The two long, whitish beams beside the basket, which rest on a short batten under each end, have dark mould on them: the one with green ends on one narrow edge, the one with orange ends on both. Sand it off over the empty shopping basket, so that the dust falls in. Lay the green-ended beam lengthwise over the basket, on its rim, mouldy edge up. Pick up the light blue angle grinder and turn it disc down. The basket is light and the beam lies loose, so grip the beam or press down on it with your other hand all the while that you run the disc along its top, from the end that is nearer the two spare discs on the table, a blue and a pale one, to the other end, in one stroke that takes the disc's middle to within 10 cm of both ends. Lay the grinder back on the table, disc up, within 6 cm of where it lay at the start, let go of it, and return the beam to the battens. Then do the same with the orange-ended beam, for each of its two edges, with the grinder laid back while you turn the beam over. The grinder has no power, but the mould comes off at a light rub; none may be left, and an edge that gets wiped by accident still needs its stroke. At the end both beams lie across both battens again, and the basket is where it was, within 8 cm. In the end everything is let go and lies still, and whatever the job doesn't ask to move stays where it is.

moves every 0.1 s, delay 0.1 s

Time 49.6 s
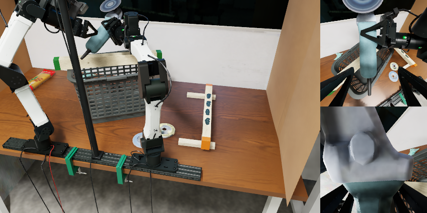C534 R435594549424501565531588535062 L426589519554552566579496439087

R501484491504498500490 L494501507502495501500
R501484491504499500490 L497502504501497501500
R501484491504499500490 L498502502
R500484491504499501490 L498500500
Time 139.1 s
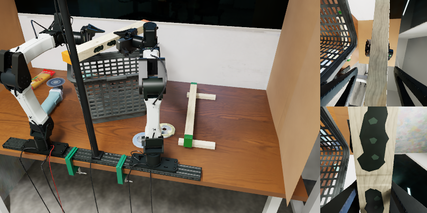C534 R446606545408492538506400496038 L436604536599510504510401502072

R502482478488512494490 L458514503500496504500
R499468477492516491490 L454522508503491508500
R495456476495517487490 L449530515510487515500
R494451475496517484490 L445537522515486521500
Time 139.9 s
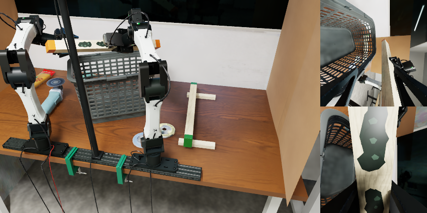C534 R444613534432551553482419555038 L400614543588535532537407500073

R503500499482524485490 L423574521508496541505
R503501501484524487490 L425579516504498541500
R502501505489523491490 L429588509499499540500
R501501508492522494490 L433599503494499538500
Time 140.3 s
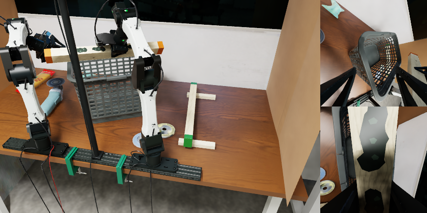C534 R444620532461580545476444579038 L376629552565559549571431489078

R499502517496516499490 L439609495490499537505
R497504524500510503490 L445611488489498536505
R496504525501506506490 L452610481488498534500
R497504520501504506490 L456606475489497532500
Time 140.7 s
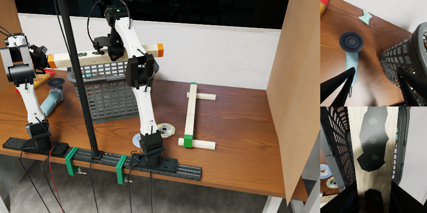C534 R443627538475587542482453586038 L357656557536576554593465488083

R498505514499503506490 L463597472488497528500
R499505511499502506490 L469590469487497524500
R501509507497502505490 L481565470486497515500
R501512505496502504490 L491546470486497507500
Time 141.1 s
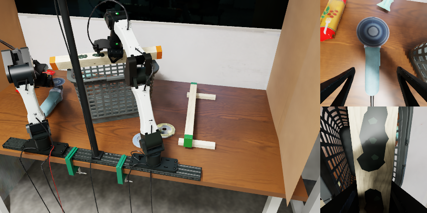C534 R442633544476588541482455587038 L346679557511582557599495489083

R501511503496502504490 L497533474487497502500
R501509502496501503490 L500530475488497500500
R502506500497501502508 L501530476489497499500
R502503500498501502500 L502530476489497498500
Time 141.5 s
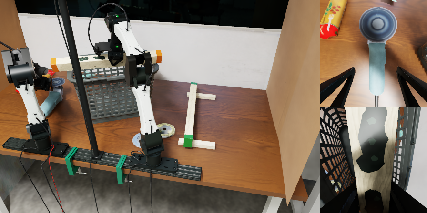C534 R441637545476589538484458589038 L344682556506584554599500489083

R503501499498501502516 L502523480491498498500
R502499500499501502516 L501514488494499499500
R502498500499501502528 L501508493496499499500
R502498500499501502519 L501506496
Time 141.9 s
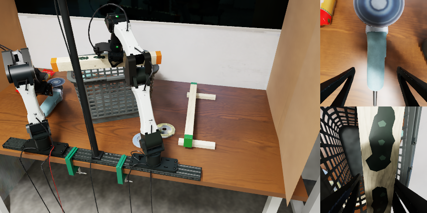C534 R441637546476589538484457589058 L344687551505587548600499491083

R503496499499501502527 L501504498
R503495498499501502519 L501503499
R504489496501501502516 L501503500
R506486494502501502507 L501502500
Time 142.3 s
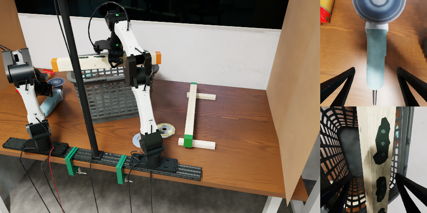C534 R441634546475588541484454588091 L344688550505588547600499491083

R511480488504501502505
R516472482506501502500
R517469479507501503500
R517473480506500502500
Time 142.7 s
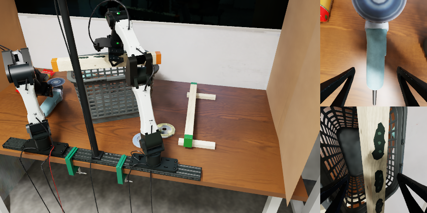C534 R443629544474585545485450585097 L344688550506588547600498491083

R513487487
R510499493
R508505496
R508505496
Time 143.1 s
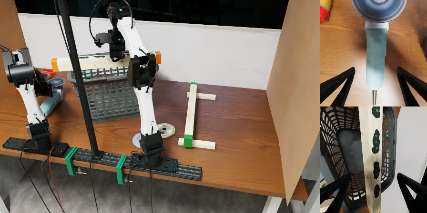C534 R444622540472582550485445582097 L344688550506588547600498491083

R508504497
R508504496
R506501496
R503500496
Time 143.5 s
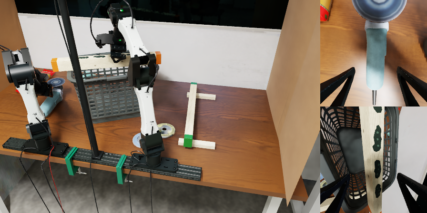C534 R446624541473583549486446583097 L344688550506588547600498492083

R502498496
R501498497
hold
hold
